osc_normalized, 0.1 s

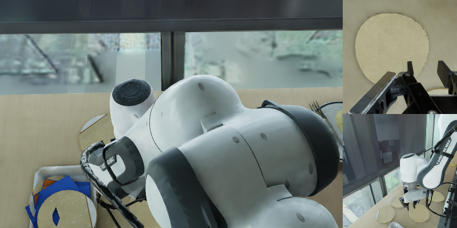R 539 253 65, -2 0 -100, 60 80 -2, 40. Camera -10 190 1211, 53 0 -85, -1 -100 0

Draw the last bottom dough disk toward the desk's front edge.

[0.026, -0.029, -0.002, -0.002, -0.007, 0.106, 0.09]
